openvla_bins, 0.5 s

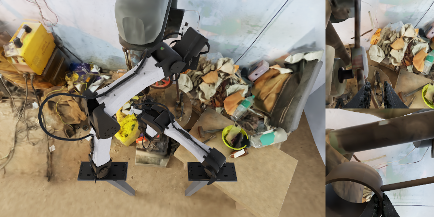R -88 -49 1130, 13 -86 49, 20 -46 -86, 6. L 94 -207 713, 22 -39 90, 96 24 -13, 16. Camera 1338, 0 -51 -86

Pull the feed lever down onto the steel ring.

121 127 130 120 189 92 0 128 128 128 128 128 128 42
